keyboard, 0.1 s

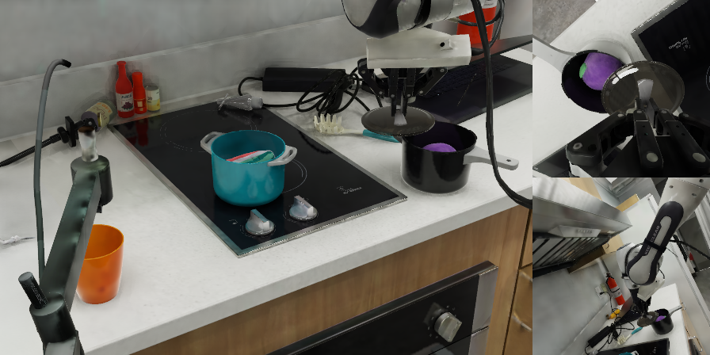R 202 475 1083, 6 96 27, -100 4 5, 12. Camera 599, 0 48 88, 100 0 0

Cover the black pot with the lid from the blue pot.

> d3 w1 x11
